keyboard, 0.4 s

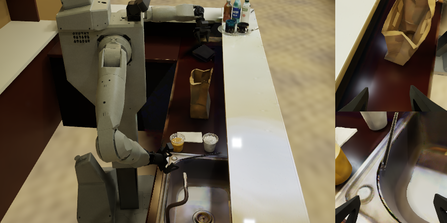R 30 1276 1402, 76 50 41, 38 16 -91, 89. L 236 948 2195, 13 71 -69, -98 0 -18, 50. Base. Head -6 57. Camera 1495, 0 56 83, 100 0 0

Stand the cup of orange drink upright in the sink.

R> a19 r15 w22 k1 q8 l7 x3 L> x1
